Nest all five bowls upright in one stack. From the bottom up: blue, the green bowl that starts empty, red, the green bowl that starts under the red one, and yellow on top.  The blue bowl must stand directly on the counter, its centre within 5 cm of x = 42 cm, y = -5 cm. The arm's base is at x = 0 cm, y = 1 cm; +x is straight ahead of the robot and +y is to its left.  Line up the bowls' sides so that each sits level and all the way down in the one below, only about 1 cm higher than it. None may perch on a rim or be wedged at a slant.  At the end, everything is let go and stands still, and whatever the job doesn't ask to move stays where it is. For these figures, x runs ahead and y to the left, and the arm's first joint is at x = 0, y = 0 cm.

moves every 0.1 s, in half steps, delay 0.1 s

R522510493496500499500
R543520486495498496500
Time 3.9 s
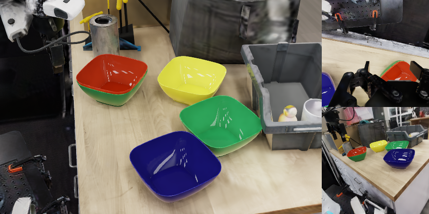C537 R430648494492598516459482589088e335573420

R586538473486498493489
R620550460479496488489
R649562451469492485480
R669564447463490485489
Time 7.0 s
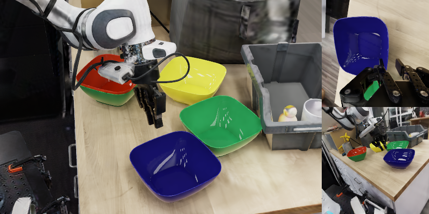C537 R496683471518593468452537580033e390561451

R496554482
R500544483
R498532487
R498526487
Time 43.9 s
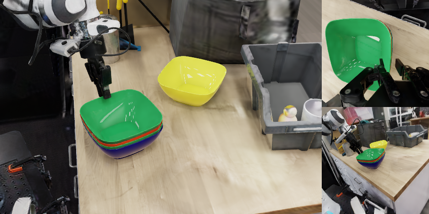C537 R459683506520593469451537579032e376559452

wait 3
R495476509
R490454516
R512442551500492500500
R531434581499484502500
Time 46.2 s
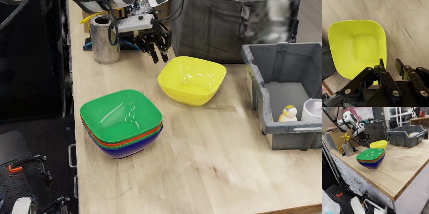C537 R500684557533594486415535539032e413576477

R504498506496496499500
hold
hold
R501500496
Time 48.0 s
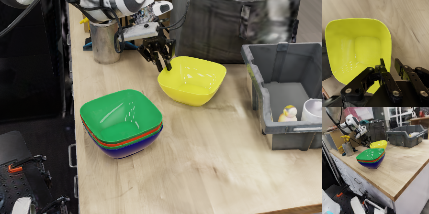C537 R503692554533593483414537536020e416579479

R502508505507500498481
R501508504506500500490
R501510504
R494490498506502500500
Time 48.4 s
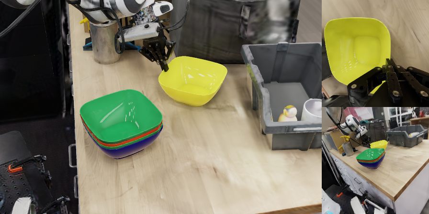C537 R503692554533593483414537536003e416579479

R490472492506502500500
R476436479506508500498
R461402465504514499498
R436372441504526499498
R413356423506534502498
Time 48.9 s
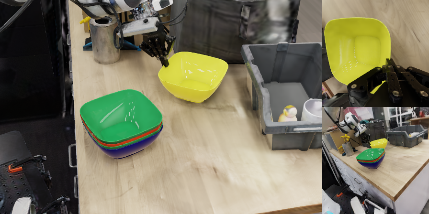C537 R503682552534592482416538539003e411575476

R388360403506540502498
R374372388506544502498
R364400374504548501498
R359422364504550499498
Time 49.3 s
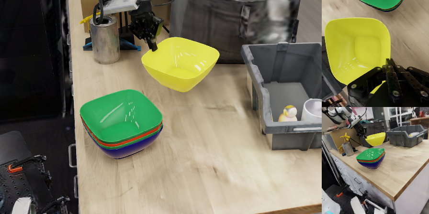C537 R490662539529592476426538555003e397566466

R356456356504548499498
R354482349506548500498
R366514357506542500498
R381538367507538498498
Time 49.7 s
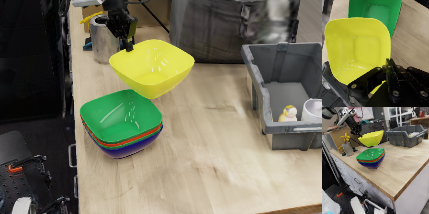C537 R471657518522592469441538571003e379560454

R408552395507530498498
R430556422507524498498
R456542457510516497498
R474526478510510497498
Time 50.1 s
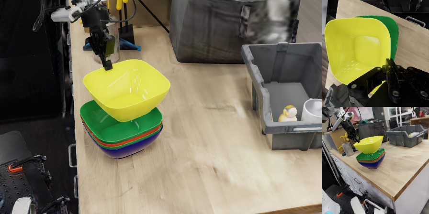C537 R462663507520592466447539575003e371559448

R486512491510508497498
R491506497510506497498
R492504497509506499498
R492504497509506499498
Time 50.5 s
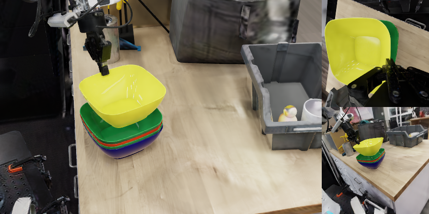C537 R461664506520592466448539576003e369559447

R493504495507506498498
R494502498
R494500500
R495500502
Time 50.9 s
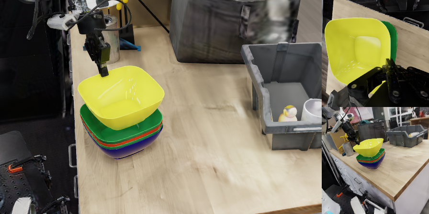C537 R460664505519593469451537579003e368559446

hold
hold
hold
hold
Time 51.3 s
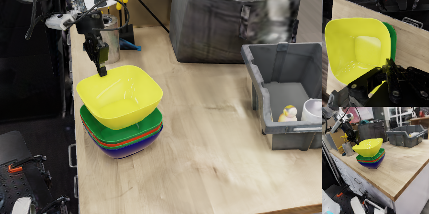C537 R459664506520593469451537579003e367559446

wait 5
R501526504
R500552506
R500574506
R499584502
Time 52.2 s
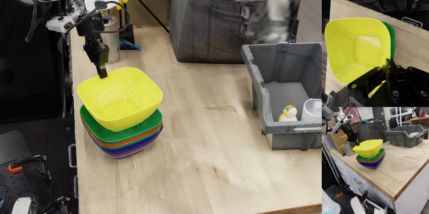C537 R459669507519593470451536579003e369559448

R503574497
R508560494
R508542494497496497498
R510530495498496495498
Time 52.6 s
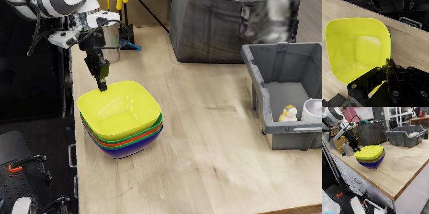C537 R458679507517594470450534580003e373559451

R508518494498496495530
R506514496498498495530
R506508496498498495527
R506506496495498496518
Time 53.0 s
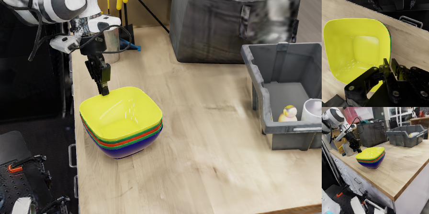C537 R459681507518594470450534580023e375559451

R506506494495498496509
R506506494495498496500
R506504494495498496500
R504504495
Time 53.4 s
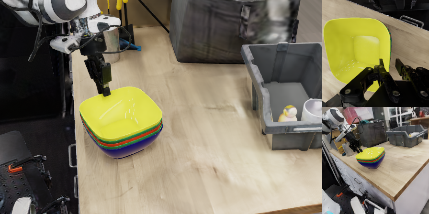C537 R459681507519593469450536579032e375559452

R501502496
hold
hold
hold
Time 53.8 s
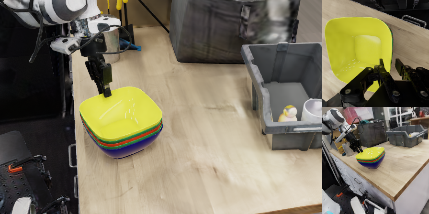C537 R459682506519593468450537578032e375559452

hold
R494482506
R492464512
R484434522500500500531
R477408528500500500531
R472400531501502503540
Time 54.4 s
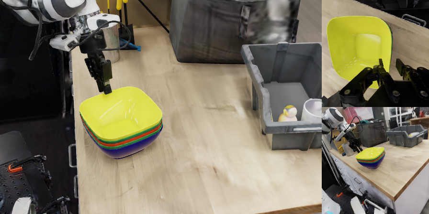C537 R459677508522592468450538578044e373559451

R468400531502500505540
R474430520502500507536
R479458512501500509527
R482482504501500509519
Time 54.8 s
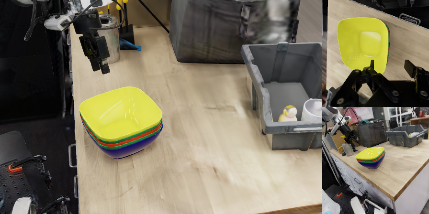C537 R458665512523592469452539579078e369559448

R484492503500498511510
R484494503500498511500
R484494503500498511500
R489492502500500506500
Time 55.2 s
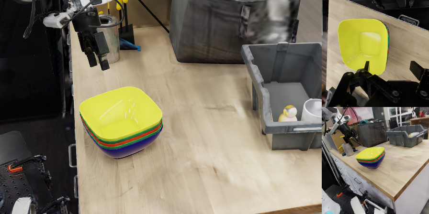C537 R456665512521593469451538578089e369559448

R493492502
R497494501
hold
hold
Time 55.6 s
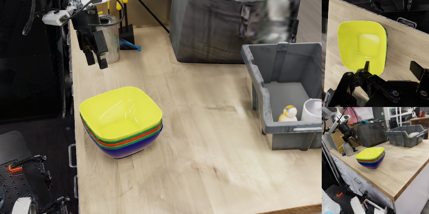C537 R456664512520593469450537578089e369559448

hold
hold
hold
hold
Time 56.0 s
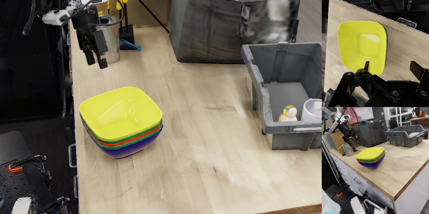C537 R456664512520593469450537578089e369559448

hold
hold
hold
hold
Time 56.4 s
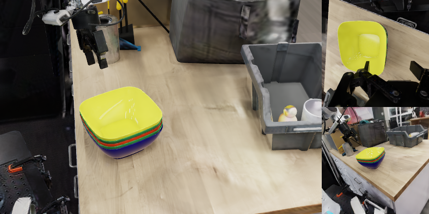C537 R456664512520593469450537578089e369559448

hold
hold
hold
hold
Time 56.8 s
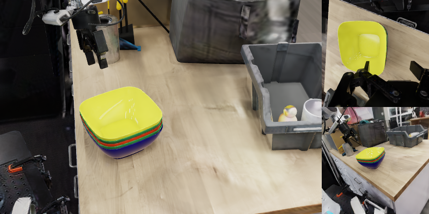C537 R456664512520593469450537579089e369559448

done
